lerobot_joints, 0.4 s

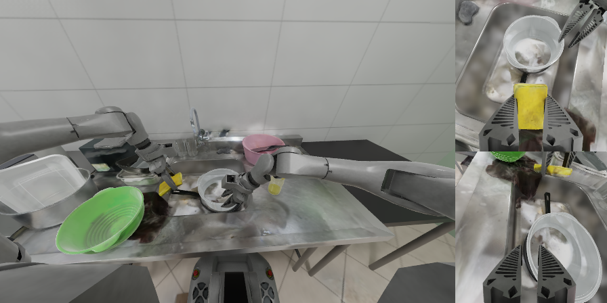R joints -14 -50 -78 -131 29 -57 25, 289 49 160, 21 50 -84, 97 1 24, 44. L joints -14 78 91 -111 -27 48 -63, 353 303 228, 9 -25 -97, -94 -34 0, 73. Base. Camera -110 25 718, 84 0 -55, 0 -100 -1
{"right_j1.pos": -14.5, "right_j2.pos": -50.2, "right_j3.pos": -77.9, "right_j4.pos": -130.8, "right_j5.pos": 29.1, "right_j6.pos": -57.3, "right_j7.pos": 24.5, "right_grip.pos": 37, "left_j1.pos": -13.8, "left_j2.pos": 77.7, "left_j3.pos": 90.8, "left_j4.pos": -110.7, "left_j5.pos": -26.7, "left_j6.pos": 47.6, "left_j7.pos": -62.8, "left_grip.pos": 61, "forward.pos": 0.0, "left.pos": 0.0, "turn_left.pos": 0.0}

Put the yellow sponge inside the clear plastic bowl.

{"right_j1.pos": -14.4, "right_j2.pos": -50.2, "right_j3.pos": -77.8, "right_j4.pos": -130.9, "right_j5.pos": 29.4, "right_j6.pos": -57.4, "right_j7.pos": 24.6, "right_grip.pos": 37, "left_j1.pos": -13.9, "left_j2.pos": 77.7, "left_j3.pos": 91.0, "left_j4.pos": -110.7, "left_j5.pos": -26.8, "left_j6.pos": 47.6, "left_j7.pos": -62.7, "left_grip.pos": 59, "forward.pos": 0.0, "left.pos": 0.0, "turn_left.pos": 0.0}
